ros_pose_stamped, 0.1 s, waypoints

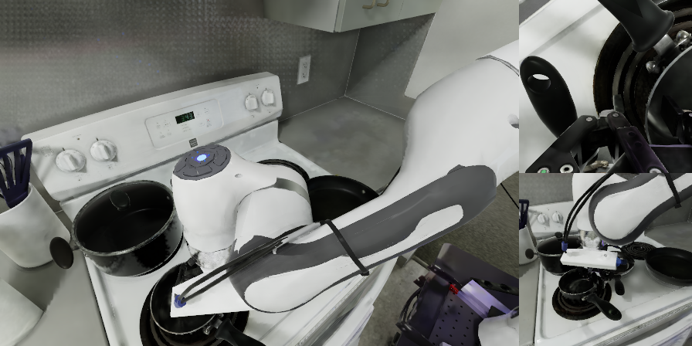R 505 430 66, 0 0 -100, 65 76 1, 42. Camera 287 548 589, 54 -54 -64, -71 -71 0
pose: {position: {x: 0.5049, y: 0.4302, z: 0.0661}, orientation: {x: 0.346, y: 0.938, z: 0.003, w: 0.001}}
gripper: {position: 0.0417}

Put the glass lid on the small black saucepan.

pose: {position: {x: 0.5190, y: 0.4161, z: 0.1161}, orientation: {x: 0.290, y: 0.957, z: 0.005, w: 0.001}}
gripper: {position: 0.0601}
